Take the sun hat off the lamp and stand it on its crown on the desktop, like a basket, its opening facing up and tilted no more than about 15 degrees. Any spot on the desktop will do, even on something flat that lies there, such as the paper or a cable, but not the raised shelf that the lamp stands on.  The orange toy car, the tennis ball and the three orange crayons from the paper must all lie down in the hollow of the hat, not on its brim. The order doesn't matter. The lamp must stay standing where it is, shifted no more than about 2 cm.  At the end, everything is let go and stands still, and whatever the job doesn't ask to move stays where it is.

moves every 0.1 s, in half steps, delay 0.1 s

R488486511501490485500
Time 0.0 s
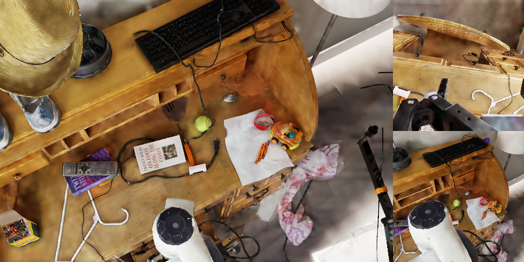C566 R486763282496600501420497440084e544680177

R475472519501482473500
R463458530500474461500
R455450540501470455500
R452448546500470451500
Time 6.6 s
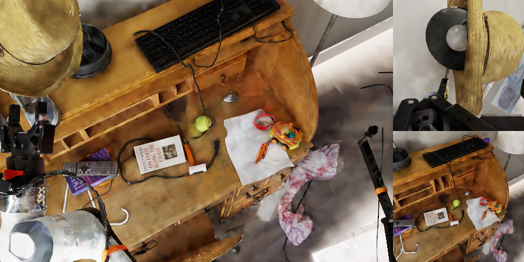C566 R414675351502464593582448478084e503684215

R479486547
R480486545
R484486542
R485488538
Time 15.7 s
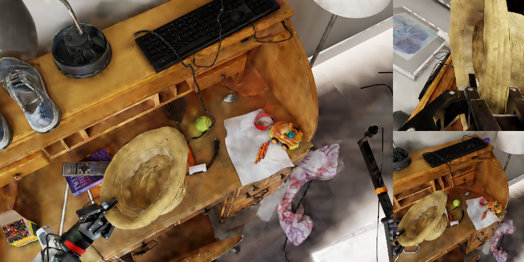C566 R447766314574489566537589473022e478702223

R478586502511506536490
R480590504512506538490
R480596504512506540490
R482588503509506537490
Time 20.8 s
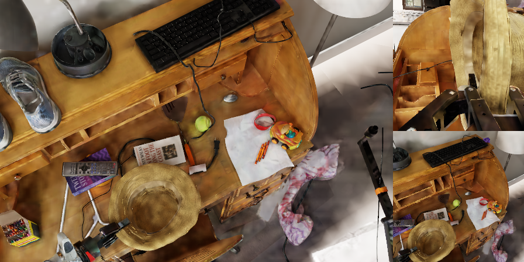C566 R445820311578520559486598484022e469722234

R490510512
R492508510
R492508510
R494508509
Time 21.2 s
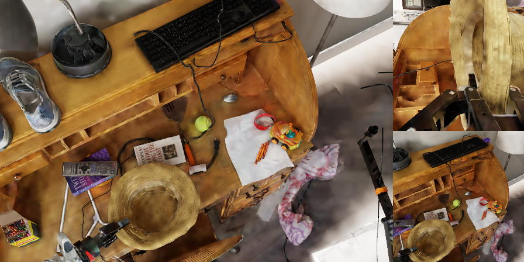C566 R444820312578520560486598485022e469722234

R495506505
R496504503
hold
hold
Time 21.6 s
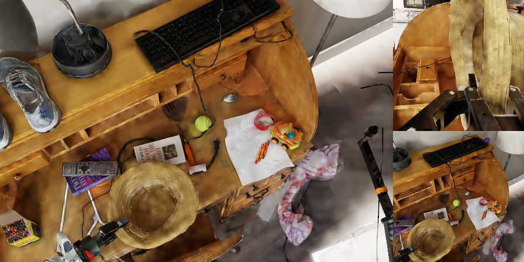C566 R443821313577520561487598485022e468724234

hold
hold
hold
R502500500500498500540
R502500500500498500540
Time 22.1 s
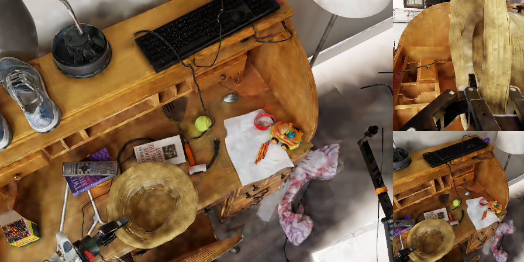C566 R443821313577520561486598485022e468724234

R502500500500500500540
R504500497498500500536
R504500497498500500527
R504500497498500500518
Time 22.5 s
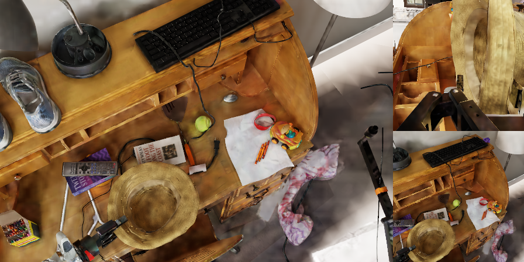C566 R443821313577519561487598486059e468724234

R504500497498500500509
R504500497
R504500497
hold
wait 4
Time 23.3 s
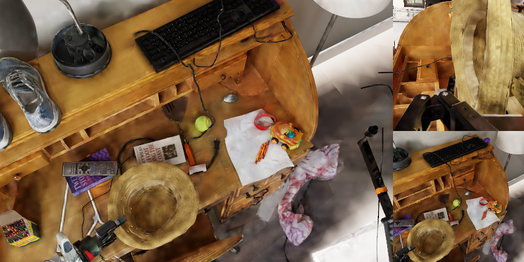C566 R443821313577520561487598485068e468723234

hold
hold
hold
hold
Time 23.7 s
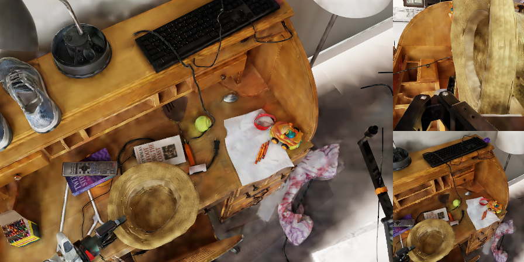C566 R443821313577520561486598485068e468723233

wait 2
R476496480
R454490462
R432482446
R437480451
R439450451500508502500
R444424454500514508500
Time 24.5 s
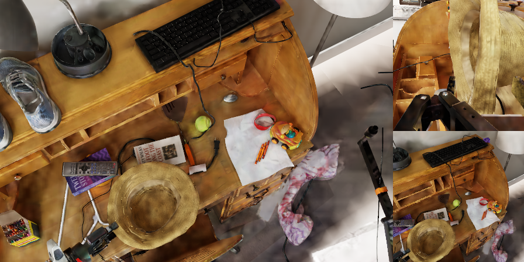C566 R435818306575522562484597485068e467722230

R479394476499520516500
R513372495497524525500
R551390519497524525500
R576418532494522524500
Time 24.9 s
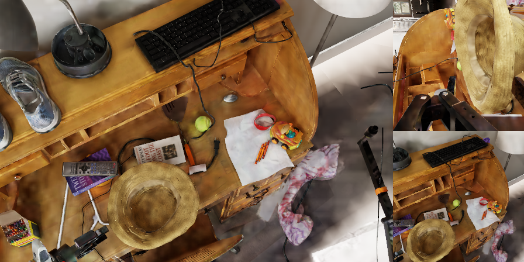C566 R433803304578531554471595488068e470715228

R589450537494518522500
R568478525494512513500
R567492521496510513478
R567496521497510515478
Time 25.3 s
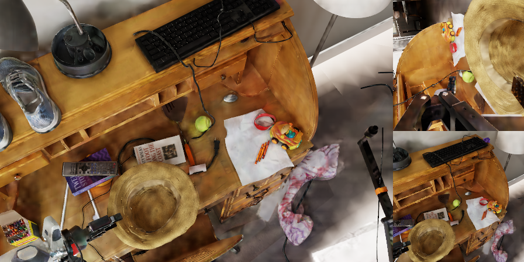C566 R444796311579540546460591489065e480705229

R575496528498512519481
R562494524501512516491
R567494530502514518500
R569498529502514518500
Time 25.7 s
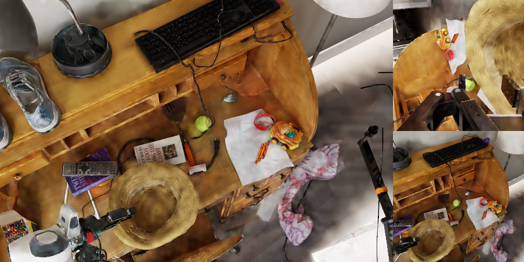C566 R454795316578547541452587490046e486700230

R576502534502516520500
R560502527501512516500
R563502528502512518500
R565504530502514518500
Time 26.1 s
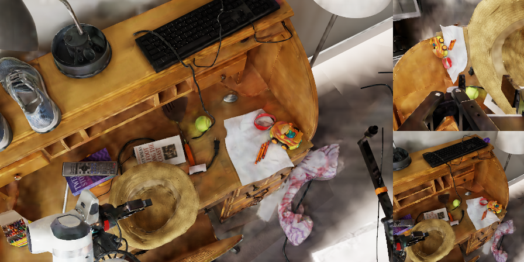C566 R465796321576555536444582493046e493696231

R574506534500516520500
R560504527501512516500
R563506530501512516500
R563510532500514518500
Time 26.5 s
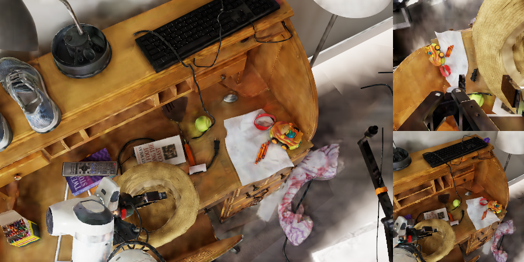C566 R475796327573562531436577498046e498693231

R571512537500516520500
R557508530499512515500
R560510533499510515500
R560512533497510517500
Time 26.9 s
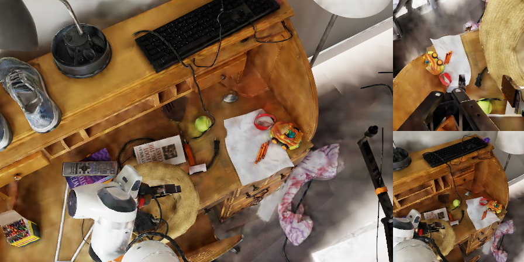C566 R485798333569568526429570504046e503692232

R569514539496512519500
R555510532495508515500
R560512535495508515500
R560514537495510517500
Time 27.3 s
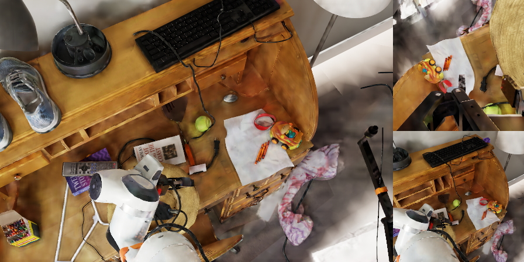C566 R495800338563574521423563509046e508691234

R567518542496510519500
R554514534494508513500
R558516535494508513500
R557520540495508515500
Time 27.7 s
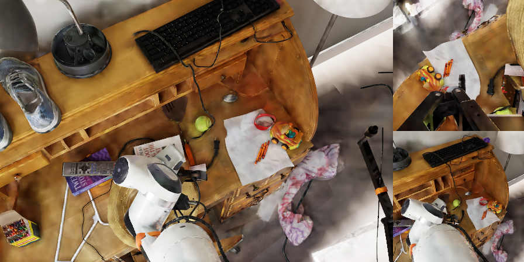C566 R505802343557580517418556514046e512691235

R565524548496510519500
R551522543497508515500
R554526548497508515500
R555532552495508515500
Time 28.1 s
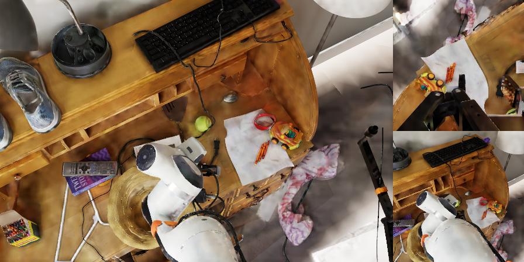C566 R515803347550585514414547520046e516692237

R561536559493510518500
R549532553494506513500
R552536559494508513500
R555540560495508515500
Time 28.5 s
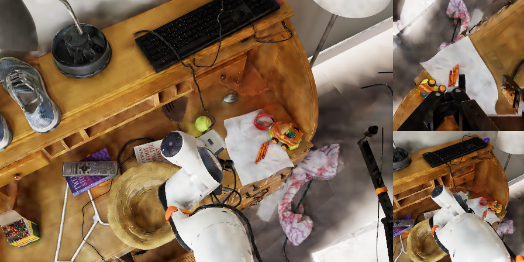C566 R524806352543590510412539525046e519694241

R562542565495510517500
R550536557496506513500
R554540559497506515500
R554544559495508517500
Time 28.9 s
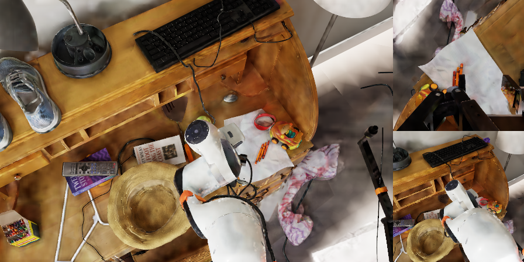C566 R534809358535593507410531531046e523697246

R561548563496510519500
R548542556494506513500
R550546559495506515500
R549550560495506517500
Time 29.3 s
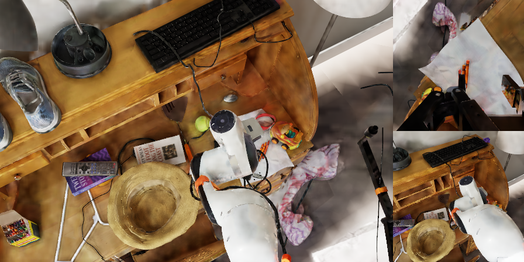C566 R543813364527596505410524538046e528702251

R556556564496508521500
R543548553495506515500
R545554554495506517500
R543560555494506520500
